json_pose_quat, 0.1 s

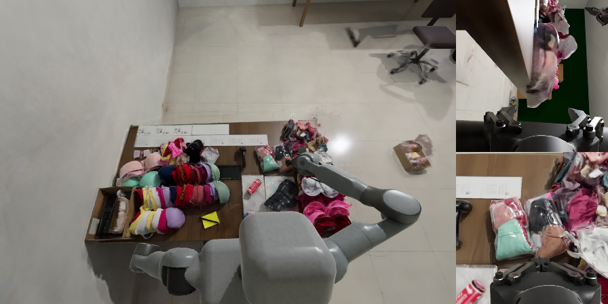R 534 -320 223, 42 0 -91, 0 -100 0, 0. L 79 9 21, 30 -95 0, 0 0 100, 89. Camera 40 55 1326, 47 -1 -88, -4 -100 -1
{"right": {"position": [0.534, -0.320, 0.223], "rotation": [0.000, 0.977, 0.000, 0.215], "gripper": 0.000}, "left": {"position": [0.079, 0.009, 0.021], "rotation": [0.700, 0.697, 0.109, 0.110], "gripper": 0.089}}

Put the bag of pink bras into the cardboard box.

{"right": {"position": [0.535, -0.320, 0.223]}, "left": {"position": [0.082, 0.003, 0.022], "rotation": [0.700, 0.697, 0.110, 0.110]}}
